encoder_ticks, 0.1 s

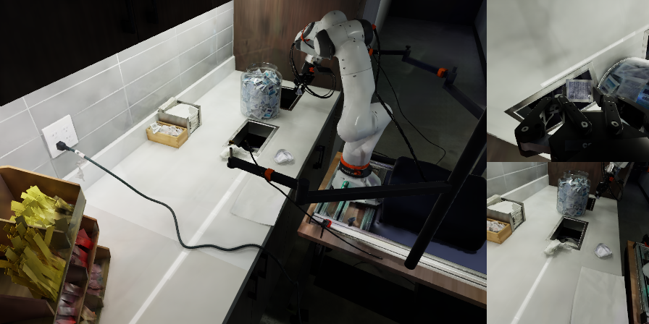R joints -24 27 -34 -104 40 120 -55, 432 -477 95, 26 18 -95, 36 89 27, 55. Camera -102 1189 928, 37 -70 -62, -88 -48 2
1775,2350,1661,868,2505,3417,1425,55

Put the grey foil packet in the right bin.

1725,2468,1693,1019,2522,3392,1391,15
